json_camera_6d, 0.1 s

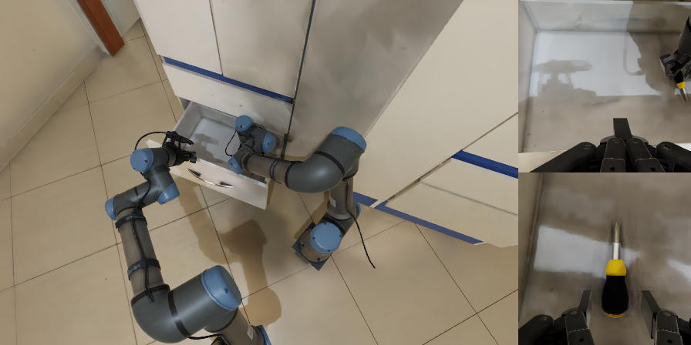R -31 -63 1352, 12 50 86, -98 -7 18, 47. L -288 -81 1105, 30 -14 94, 90 36 -23, 0. Camera 1301, 0 -41 -91
{"right": {"position": [-0.031, -0.063, 1.352], "rotation": [-0.153, 0.865, -0.477, -0.981, -0.075, 0.179], "gripper": 0.047}, "left": {"position": [-0.288, -0.081, 1.105], "rotation": [0.306, -0.923, -0.232, 0.904, 0.358, -0.232], "gripper": 0.000}}

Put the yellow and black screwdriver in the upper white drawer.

{"right": {"position": [-0.031, -0.062, 1.355], "rotation": [-0.153, 0.862, -0.484, -0.980, -0.070, 0.185], "gripper": 0.046}, "left": {"position": [-0.287, -0.079, 1.107], "rotation": [0.306, -0.923, -0.231, 0.904, 0.358, -0.234], "gripper": 0.000}}
